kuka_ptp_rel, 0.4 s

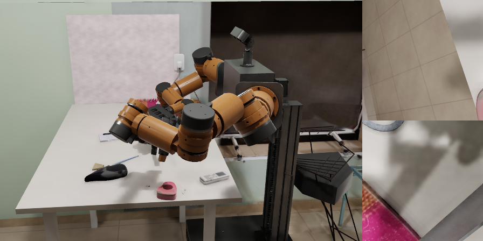R joints 160 -85 -10 93 -25 -76 -91, 393 8 61, 9 1 -100, -99 -8 -9, 26, tips -96 -79 144, -91 -107 145, -63 -118 143, -38 -90 42, -19 -109 34. L joints -147 -20 -47 90 -130 -76 -109, 389 365 146, 0 51 -86, 44 -77 -46, 151, tips -93 47 166, -182 206 116, -156 229 115, -37 91 43, -19 109 34. Camera 435 1773 820, -10 -93 -34, -99 11 0

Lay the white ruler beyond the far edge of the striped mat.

R: PTP_REL {A1 -0.62, A2 4.15, A3 8.45, A4 1.53, A5 1.53, A6 8.32, A7 -6.52}
R: GRIP(24.0)
L: GRIP(150.1)
